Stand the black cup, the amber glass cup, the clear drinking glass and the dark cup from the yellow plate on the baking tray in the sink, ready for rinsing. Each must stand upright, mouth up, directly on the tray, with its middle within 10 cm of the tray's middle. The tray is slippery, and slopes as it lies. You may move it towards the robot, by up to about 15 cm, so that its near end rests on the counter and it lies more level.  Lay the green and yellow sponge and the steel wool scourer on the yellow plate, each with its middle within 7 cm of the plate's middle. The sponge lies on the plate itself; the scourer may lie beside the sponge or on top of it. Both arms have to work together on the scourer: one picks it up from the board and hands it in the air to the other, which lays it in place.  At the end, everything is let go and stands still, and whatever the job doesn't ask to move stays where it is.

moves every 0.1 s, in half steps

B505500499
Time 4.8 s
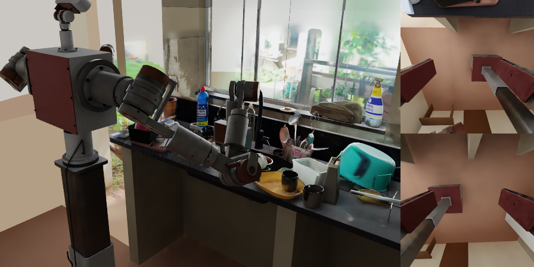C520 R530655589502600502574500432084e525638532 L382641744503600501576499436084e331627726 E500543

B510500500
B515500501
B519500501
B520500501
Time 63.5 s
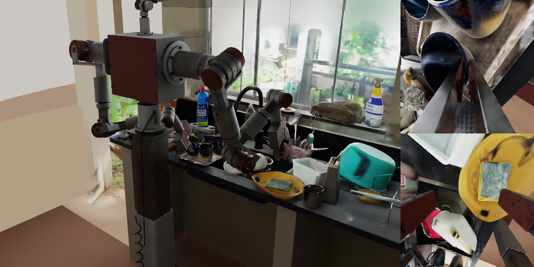C520 R595677664520597511459518411083e532655616 L487702737537585536484545412005e380659709 E500543

L498508501502500499528e495500481
L497504500502500499528
L499500498500500500514
hold
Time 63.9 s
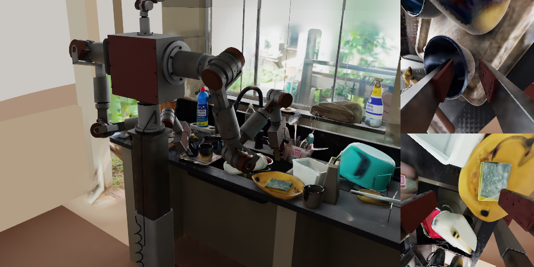C520 R595677664520597511459518411083e532655616 L487703738537585537484546413032e379659706 E500543

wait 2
L493480491
L482460484
L483444485496494498510
L490432487495488497510
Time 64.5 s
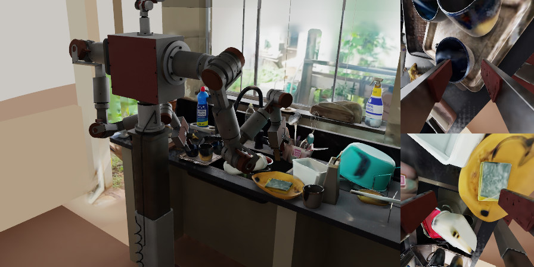C520 R595677664520597511459518411083e532655616 L483694735537585537487544411040e380659703 E500543

L497432492493486495500
L499436498492484493500
L500464500496492495500
L502492499
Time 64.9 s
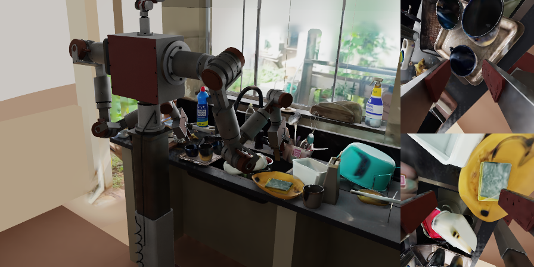C520 R595677664520597511459518411083e532655616 L484683734537585537496541409042e384657699 E500543

hold
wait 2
L496482524
L489464547
L485450568
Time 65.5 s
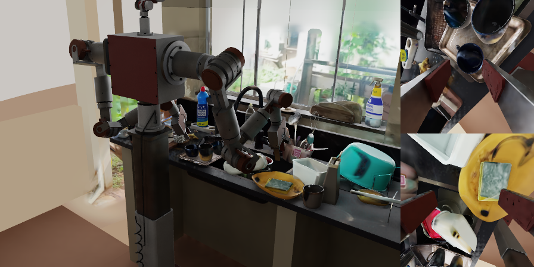C520 R595677664520597511459518411083e532655616 L482679741537585537495541409042e386657702 E500543

L483442579
L485448572e524496570
L488458560e520496574
L493476533
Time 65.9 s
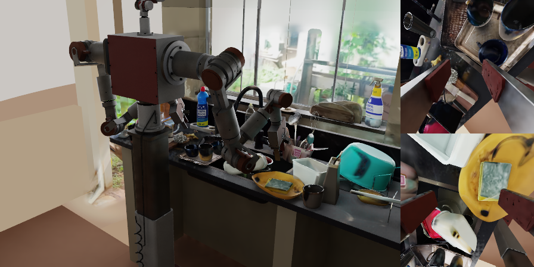C520 R595677664520597511459518411083e532655616 L479669755537585537496541409042e390657714 E500543

L499494508
hold
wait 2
L508502504e507498505
L528508513e513494523
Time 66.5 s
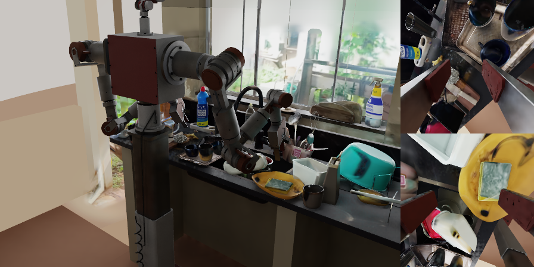C520 R595677664520597511459518411083e532655616 L479669755537585537495541409042e390657715 E500543

L553518529500500497500e521490547
L577528549e526484569
L587536566496496495500e535476587
L591542587492492493500e536468598
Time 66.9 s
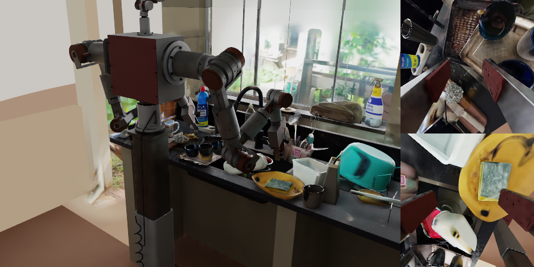C520 R595677664520597511459518411083e532655616 L497677767539585535499539408042e397652732 E500543

L588542609489486493500e539456609
L577540625484480492500e541446610
L570524641480474488500e539436612
L557512651476466483500e534428605
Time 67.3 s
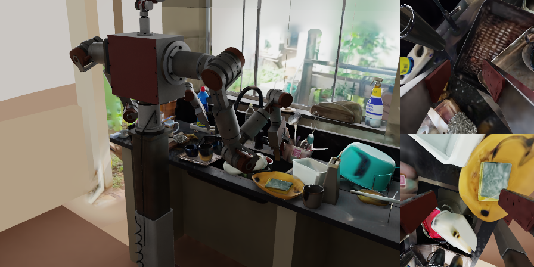C520 R595677664520597511459518411083e532655616 L513685794540586530518524405042e405641754 E500543

L545496652475462481500e531424598
L534476651475462481500e528422587
L526464634476464478500e521428572
L517464613480466480500e514438557
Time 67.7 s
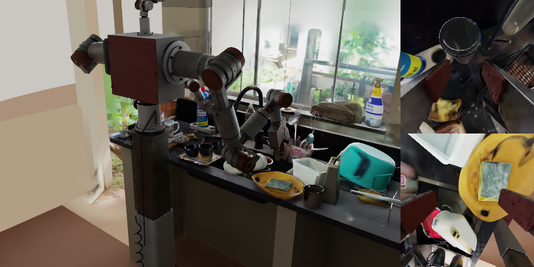C520 R595677664520598511459518411083e532655616 L520681823545585526547501412042e410626772 E500543

L512464587485474484500e509452541
L505476549491486489500e504474522
L501490517498494497500e501492507
L501498504
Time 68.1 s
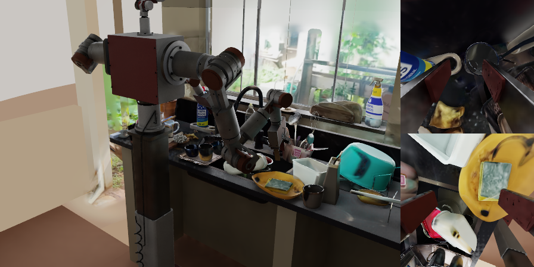C520 R595677664520598511459518411083e532655616 L521678833548584525555493417042e411620777 E500543

hold
hold
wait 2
L505506503
L511516504
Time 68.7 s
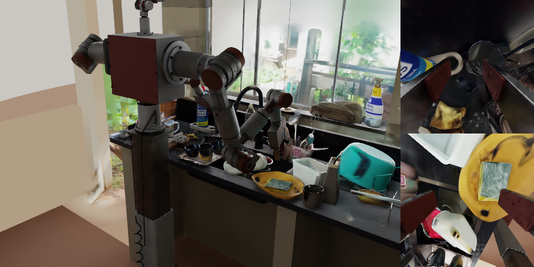C520 R595677664520598511459518411083e532655616 L521679834548584526556494417042e412620777 E500543

L511518504
L511516504
L512516506
L512516506
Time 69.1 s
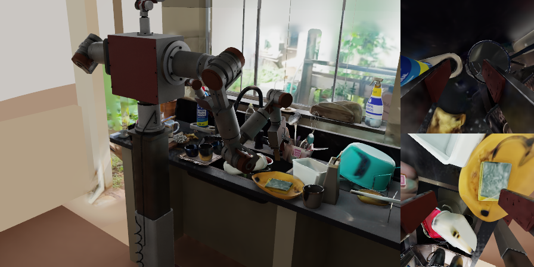C520 R595677664520598511459518411083e532655616 L523683835547584526556494417042e415618776 E500543

L514516505
L514516505
L514516505e511482507
L512516506e511482507
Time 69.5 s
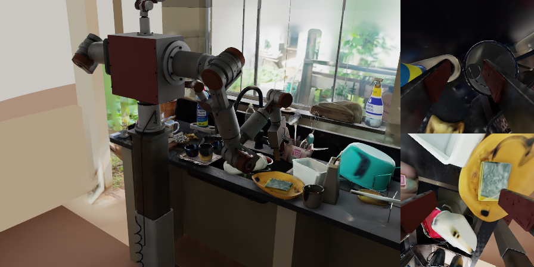C520 R595677664520598511459518411083e532655616 L526687835548584525556494417042e419615776 E500543

L511514507502502499500
L511516507
L507510502500500500460
L503500500500500500460
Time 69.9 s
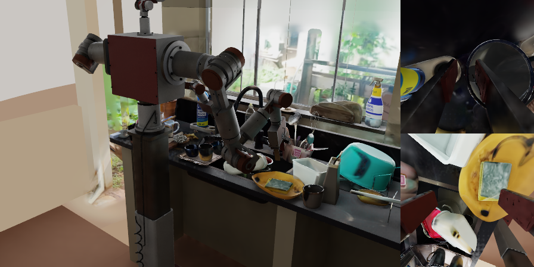C520 R595677664520598511459518411083e532655616 L528690837548584526555494417015e422611776 E500543

L500498500500500500477
L500498500500500500494
L500500500500500500493
L500500500500500500493
L496474498
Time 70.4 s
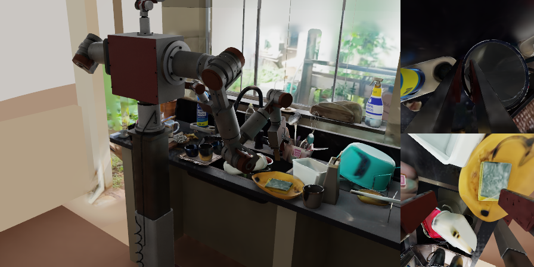C520 R595677664520598511459518411083e532655616 L528690837548584526555494417008e422611776 E500543

L492450493500504500493
L470436481500514500493
L448430472500520500494
L441426467502522499494e412522541
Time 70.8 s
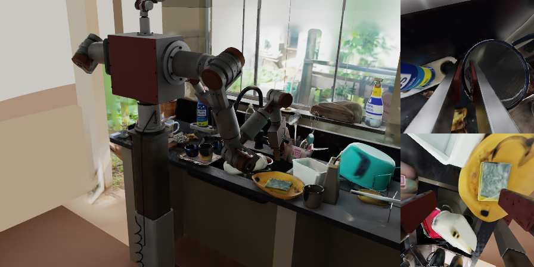C520 R595677664520598511459518411083e532655615 L523676833551583521547494412008e411617780 E500543

L437432465501522502494e418508541
L445442472501520502494
L455450482500516500493
L477476490500508500493
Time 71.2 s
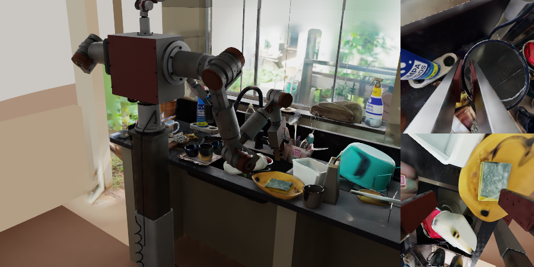C520 R595677664520598511459518411083e532655616 L512662826554583514532495405008e397618787 E500543

L494496499
hold
hold
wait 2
L501504489500506500493e502500499
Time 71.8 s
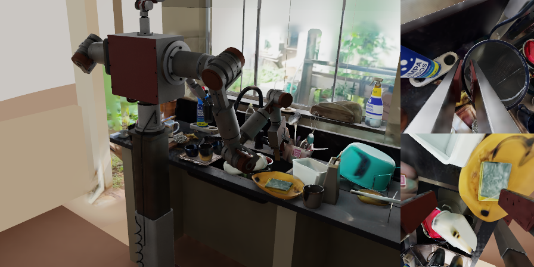C520 R595677664520598511459518411083e532655616 L511662826554583513531495405008e396618787 E500543

L504516456500518503493e499508493
L506530417501534504493e499516486
L504542385502548506493e495526481
L501546362501556504493e494530477
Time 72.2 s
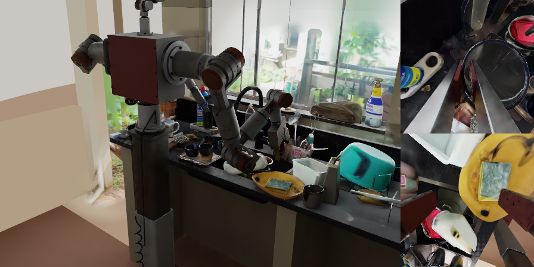C520 R595677664520598511459518411083e532655616 L512669807553585499503497400008e395622785 E500543

L495542351500558500493e493532475
L491536355499556498493e492532473
L489530372500552497493e494526477
L488520397499540496493e494520482
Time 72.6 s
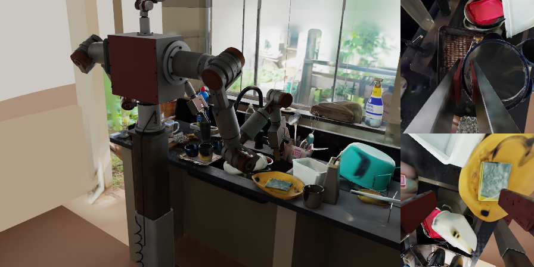C520 R595677664520598511459518411083e532655616 L510676778549584478462498407008e394628780 E500543

L491512436498524497493e496512488
L496504478499508498493e499504496
hold
hold
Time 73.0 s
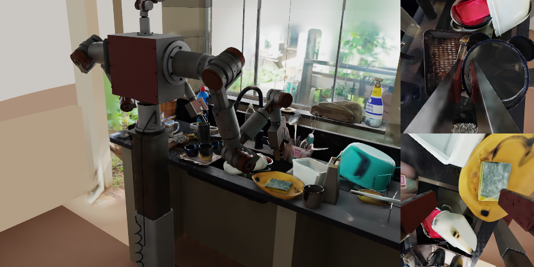C520 R595677664520598511459518411083e532655616 L509677772548583474456497410008e393630779 E500543

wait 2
L500508500
L500518500
L499518498
L499518498
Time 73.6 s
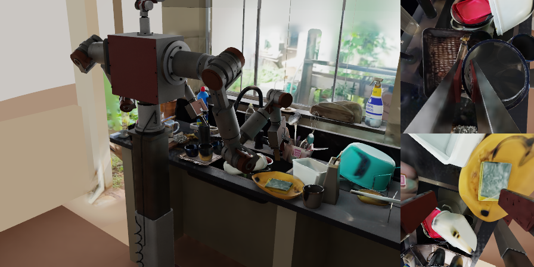C520 R595677664520598511459518411083e532655616 L509680772549583474456498410008e393630778 E500543

L500518500
L500518500
L500516500
L500516500
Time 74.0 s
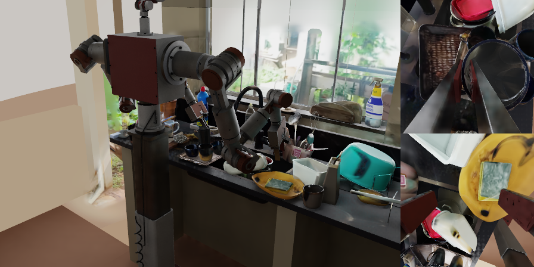C520 R595677664520598511459518411083e532655616 L509684772549583474456498410008e393631777 E500543

L500518500500500503493
L500518500
L500508500500500500525
L499502498500500500525
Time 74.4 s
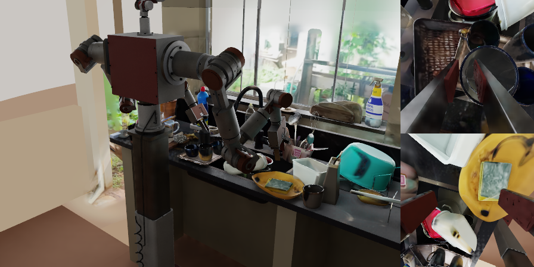C520 R595677664520598511459518411083e532655616 L509687772548584474456497410025e393632776 E500543

L500500500500500500513
hold
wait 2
L488478507
L477458513
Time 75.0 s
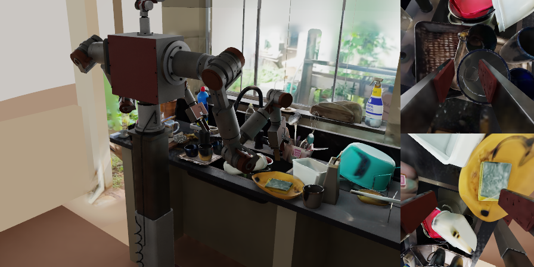C520 R595677664520598511459518411083e532655616 L508684772548583473456497410032e393631777 E500543

L470442516505500506540
L466432519507500512540
L470434516508502514533
L474438515510502515513
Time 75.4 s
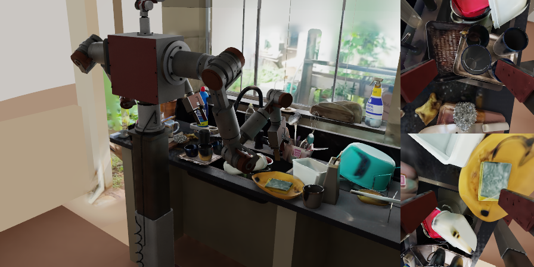C520 R595677664520598511459518411083e532655616 L501670775540589477456497410082e392626783 E500543

L486464508506500508500
L500488503
hold
hold
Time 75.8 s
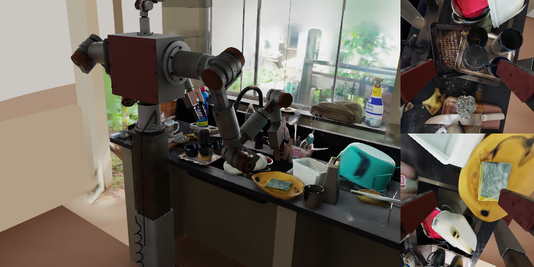C520 R595677664520598511459518411083e532655616 L501666776539590479455498410084e394623785 E500543

hold
L485526510504502512500e509500495
L445584528518502536500e526504485
L399626549534504563500e542508472
L372618557539506573500e551510465
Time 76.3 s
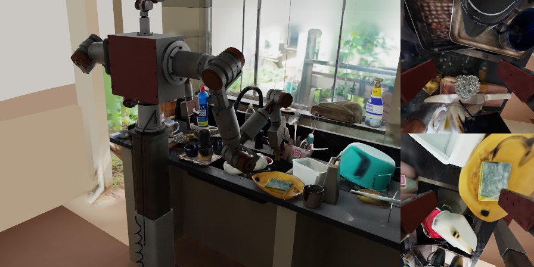C520 R595677664520598511459518411083e532655616 L488683783513599492455498411084e399623782 E500543

L377578553539504569500e547508466
L420534534526502543500e531504478
L470510513510500515500e511502491
hold
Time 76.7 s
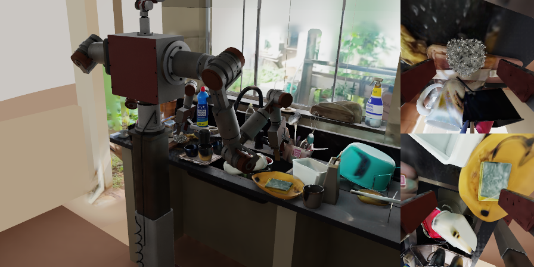C520 R595677664520598511459518411083e532655616 L470694791479597511454500411084e405625777 E500543

hold
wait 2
L498508501
L497518502
L494520502e499522476
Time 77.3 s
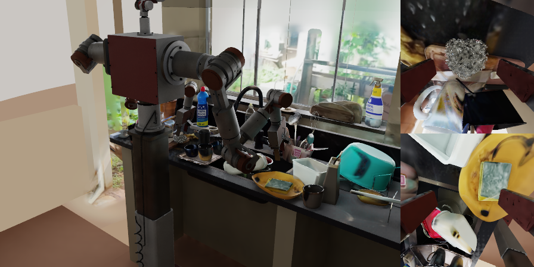C520 R595677664520598511459518411083e532655616 L470696791479597511453500411084e405626777 E500543

L494518502e499526470
L496520501
L494520502
L494520502
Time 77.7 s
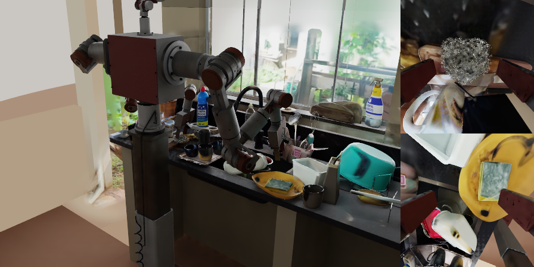C520 R595677664520598511459518411083e532655616 L469700791479597511454500411084e404629773 E500543

L495520504e502516480
L495520504501502502500e503516478
L496520501
L496518501
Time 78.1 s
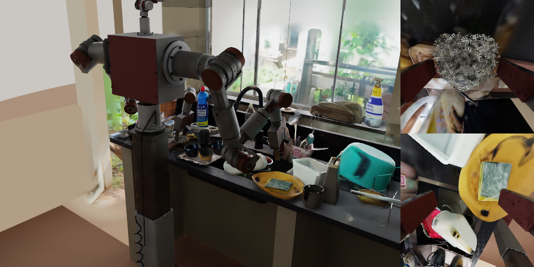C520 R595677664520598511459518411083e532655616 L467705792478597512453500412084e404632770 E500543

L494518502
L497512502500500500474
L498504501500500500474e503504490
L500500500500500500489e504504492
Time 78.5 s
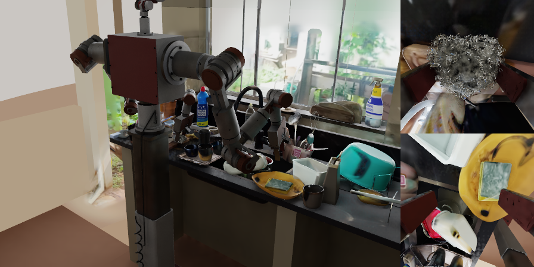C520 R595677664520598511459518411083e532655616 L467707793479597512453500412068e403633769 E500543

L502500499498500501490
L500498500500500500490
L500498500500500500490
L503474495
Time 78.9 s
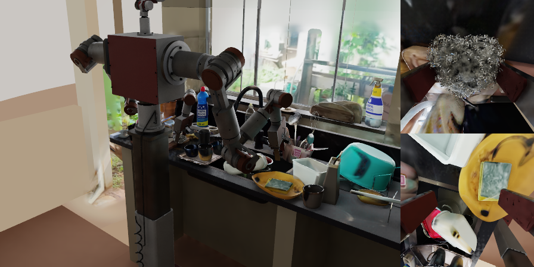C520 R595677664520598511459518411083e532655616 L467707792479597512453500412068e404633769 E500543

L510448490499498498490
L508434471494496492490
L501426453489494489490
L494422441486492488490
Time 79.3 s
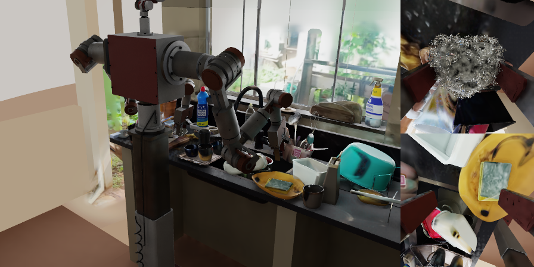C520 R595677664520598511459518411083e532655616 L469691784484599505456498410068e403634769 E500543

L492420435485492487490
L496430442485494487490
L497442451486496488490
L497470474493498495490
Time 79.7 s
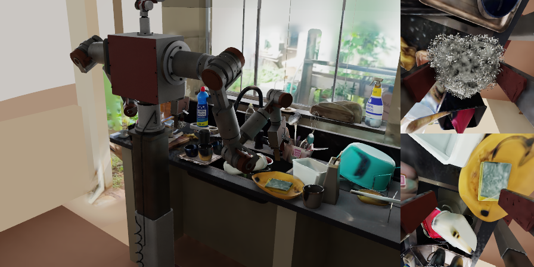C520 R595677664520598511459518411083e532655616 L467678774492600495460492409068e400636766 E500543

L499494493
hold
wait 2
L508502491498500497490e499502496
L528510465489498489490e496510485
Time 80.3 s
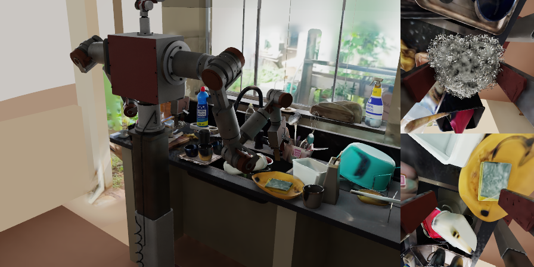C520 R595677664520598511459518411083e532655616 L467678773493600494460492409068e400637766 E500543

L553518431477498477490e495520471
L575518398467496467490e491530456
L592506374459492461490e491534446
L604486363451488457490e489536437
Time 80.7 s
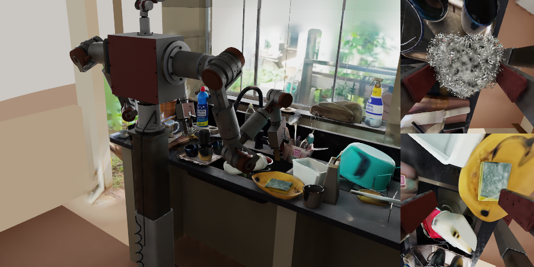C520 R595677664520598511459518411083e532655616 L483681753517594472460480411068e399643757 E500543

L611464363446482453490e486536430
L609438374443476453490e482536425
L603418394441472454490e482532422
L591408421444470458490e481530424
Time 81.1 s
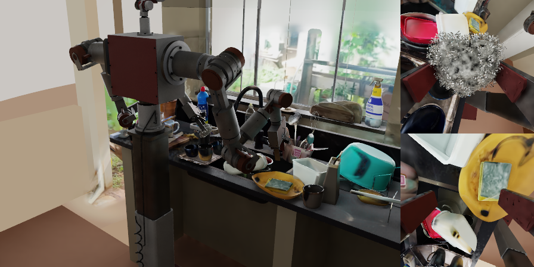C520 R595677664520598511459518411083e532655616 L510666724557558442464454419068e395651740 E500543

L573404450446468463490e482524428
L557410476451470470490e485518435
L542424495462474477490e489512447
L529444505470480485490e492508461
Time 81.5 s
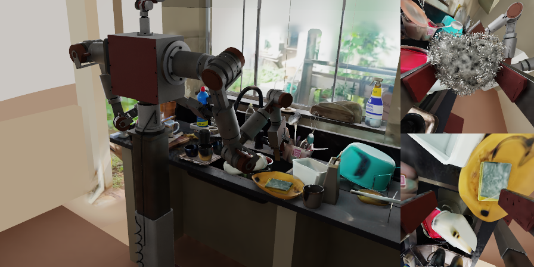C520 R595677664520598511459518411083e532655616 L521649719578526442468437429068e392655728 E500543

L515470506483488491490e494504477
L504490502493496495490e495502491
hold
hold
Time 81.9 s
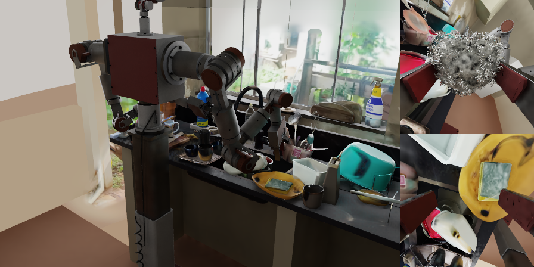C520 R595677664520598511459518411083e532654616 L523645720582517445469433433068e391655725 E500543

hold
hold
R495504507501498504500e501498507
R474516525506498521500e497492525
R444528552515496542500e491484550
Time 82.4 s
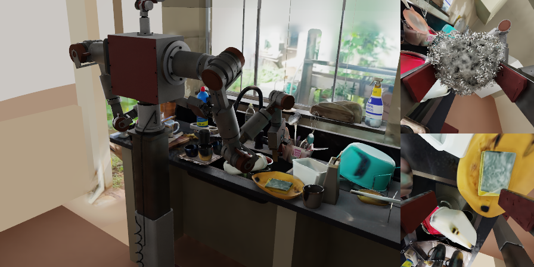C520 R592679665513598512458516411083e532654617 L523645720582517445469433433068e391655725 E500543

R412526579524490560500e486476570
R385510603534486573500e484468584
R360484623543482581500e481460589
R347448632553478583500e476454590
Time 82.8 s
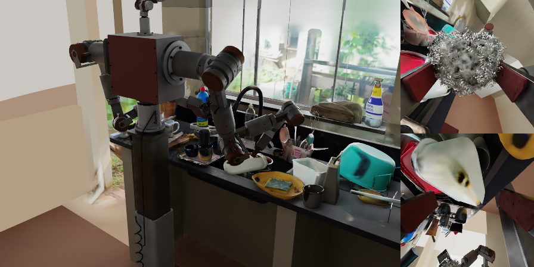C520 R564680690453580537460517410083e528646636 L523645720582517445469433433068e391655725 E500543

R345410629560474583500e477448587
R356380615564474579500e476446580
R379368592562478573500e477450568
R405374567554482559500e479456554
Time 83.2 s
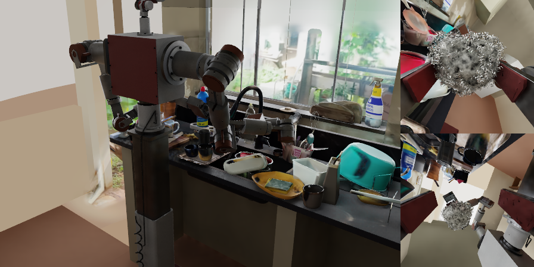C520 R535656713415520548461536415083e523636652 L523645720582517445469433433068e391655725 E500543

R436398542542486544500e482466539
R464438523524492524500e492480522
R486476508510496510500e496492508
R498496501
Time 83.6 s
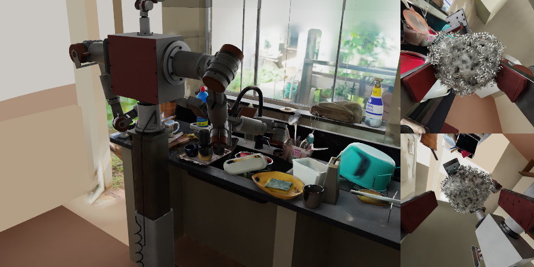C520 R528645717410498544459543419083e521632657 L523645720582517445469433433068e391655725 E500543

hold
hold
hold
R491500505
R480500510
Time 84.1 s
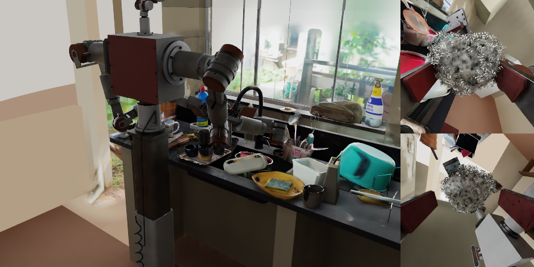C520 R528645717410498544459543420083e521632657 L523645720582517445469433433068e391655725 E500543

R479498512 Le481500540
R479498512e486516483 Le475498553
R479500512e487522477
R482500509
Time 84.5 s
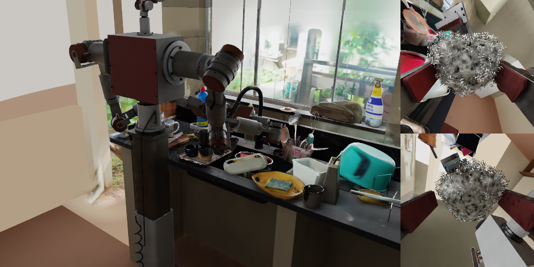C520 R522644721410497544459544420083e517634655 L522645720582517445469433433068e389655730 E500543

R483500511 Le482496542
R479500512 Le478496550
R488500507500500500472e493514485
R497500502500500500472e502514483
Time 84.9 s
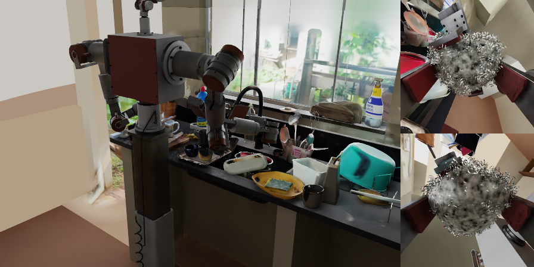C520 R519644722410498543460544420067e515635654 L523644720582517445469433433068e387655734 E500543

R500502497499500498489
R500500500500502500490
R500500500500502500490
R500498500500500500490
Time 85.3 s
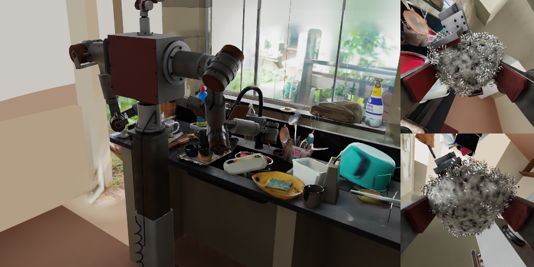C520 R519644722410498544460544420067e515636653 L523645720582517445469433433068e387655735 E500543

L500498500500500500517
L500498500500500500517
L500500500500500500507
hold
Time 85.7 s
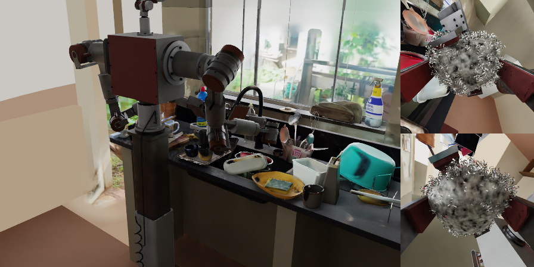C520 R519644722410498544460544420067e516636653 L523645720582517445469433433084e387655736 E500543

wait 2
R516486500 L493482513
R532472498 L485464527
R539464498 L483458531
R539464498e539506492 L482458532e487488545
